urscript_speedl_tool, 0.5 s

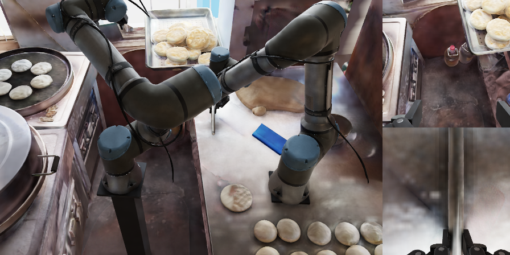R 102 1086 1177, -5 100 0, -100 -5 3, 17. L -301 675 1190, 2 87 49, 100 1 -6, 87. Camera 1102, 0 71 70, 100 0 0

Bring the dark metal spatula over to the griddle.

speedl(in_tool([-0.001, 0.002, 0.001, 0.00, -0.01, 0.00]), a=5) # right
rq_move(149) # right
speedl(in_tool([0.000, 0.000, 0.000, 0.00, 0.00, 0.00]), a=5) # left
rq_move(1) # left
